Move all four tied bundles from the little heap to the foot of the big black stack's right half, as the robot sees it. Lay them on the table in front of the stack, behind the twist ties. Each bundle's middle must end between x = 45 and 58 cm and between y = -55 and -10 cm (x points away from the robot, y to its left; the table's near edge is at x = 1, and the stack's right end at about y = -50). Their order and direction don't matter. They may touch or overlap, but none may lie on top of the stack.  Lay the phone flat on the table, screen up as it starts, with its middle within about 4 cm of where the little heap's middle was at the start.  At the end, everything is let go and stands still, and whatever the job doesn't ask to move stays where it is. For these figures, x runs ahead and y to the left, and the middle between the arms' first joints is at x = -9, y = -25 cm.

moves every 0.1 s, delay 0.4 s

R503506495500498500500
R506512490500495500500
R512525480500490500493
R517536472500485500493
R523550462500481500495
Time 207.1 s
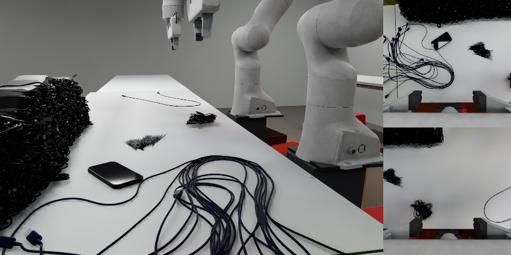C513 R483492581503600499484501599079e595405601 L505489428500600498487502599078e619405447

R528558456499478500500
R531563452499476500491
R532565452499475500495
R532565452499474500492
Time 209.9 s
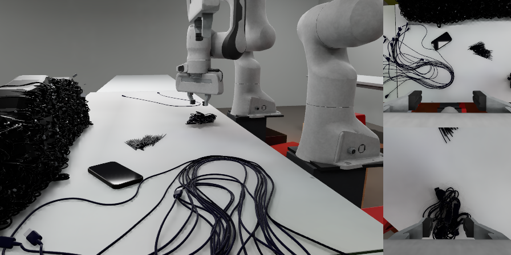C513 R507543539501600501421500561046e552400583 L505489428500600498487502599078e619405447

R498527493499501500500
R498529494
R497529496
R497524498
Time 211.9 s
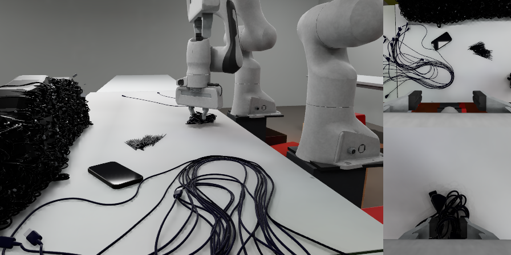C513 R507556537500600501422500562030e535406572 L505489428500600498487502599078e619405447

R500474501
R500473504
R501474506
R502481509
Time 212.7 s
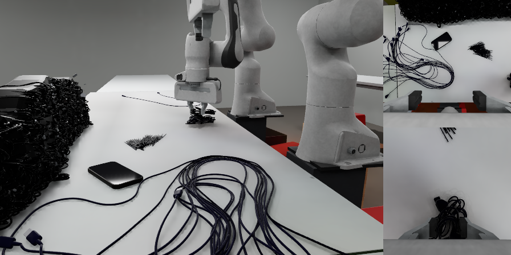C513 R506550534500600499422501563030e540404576 L505489428500600498487502599078e619405448

R504495510
R503495508
R502495505
R501497503
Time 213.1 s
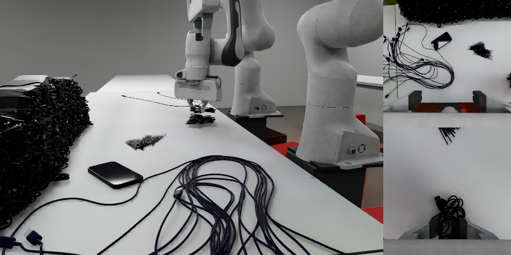C513 R506549535500600499422500563030e543403577 L505489428500600498487502599078e619405448

hold
hold
hold
R500502499
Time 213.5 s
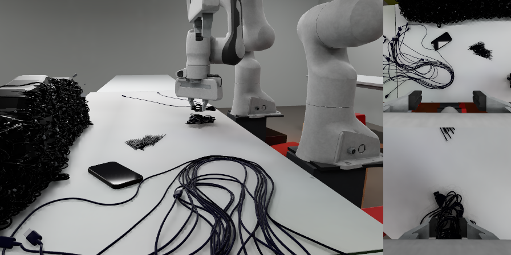C513 R507548537500600501422500562030e545402579 L505489428500600498487502599078e619405448

R500502499
R500502499
R500502499
R500502499
R500502499
R500502499
R500501498
R499501498
R499500498
R499500498
R498500498
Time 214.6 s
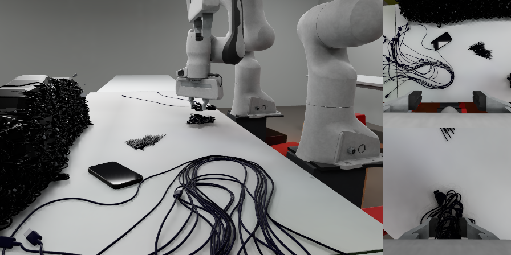C513 R507548537500600501422500562030e546401579 L505489428500600498487502599078e619405448

R498500498
R499500498
hold
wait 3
R493500495500502500500
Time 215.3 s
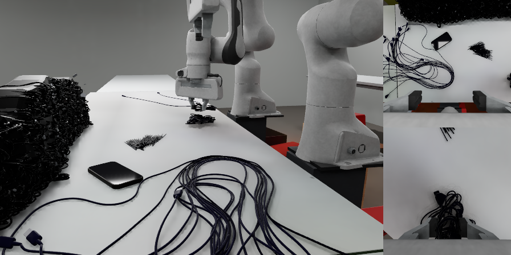C513 R507548537500600501422500562030e545402579 L505489428500600498487502599078e619405448

R485500491500504500500
R470500482500508500500
R458501477501510500500
R443502469501513499500
R433504463502515499500
R427505459502516498500
R425507457502517498500
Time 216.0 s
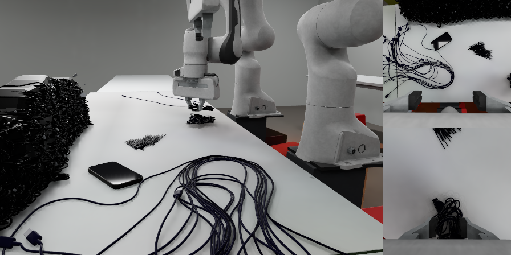C513 R502547533500600499424500565030e543402578 L505489428500600498487502599078e619405448

R424508455502517499500
R424508455503517499500
R424508454503517499500
R424507454503517499500
